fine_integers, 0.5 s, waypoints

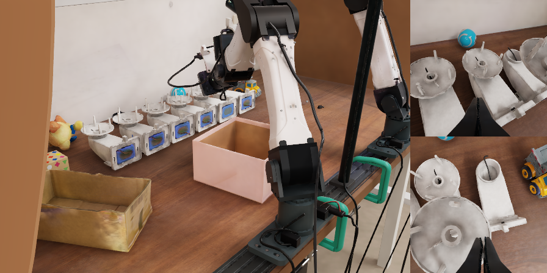R 485 -227 173, 47 -11 -87, -22 -98 1, 4. L 491 -95 132, 78 -47 -41, -45 -88 16, 0. Camera -289 807 480, 61 -69 -40, -75 -66 -1
48540,-22729,17273,29638,-3225,7678,354,49140,-9486,13191,23141,-4389,14328,0

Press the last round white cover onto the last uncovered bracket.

55610,-29289,16467,29784,-2558,8076,0,48062,-19568,11710,23275,-6176,14714,0
